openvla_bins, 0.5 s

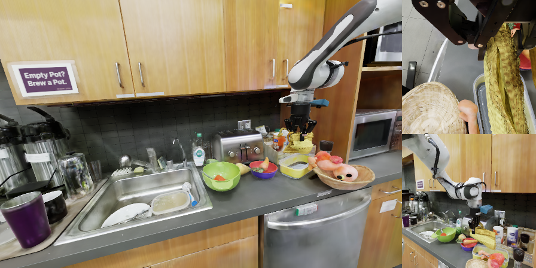R 467 20 659, 6 98 20, -35 -17 92, 34. Camera 409, -8 -98 -21

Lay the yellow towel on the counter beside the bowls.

35 144 95 136 132 131 0
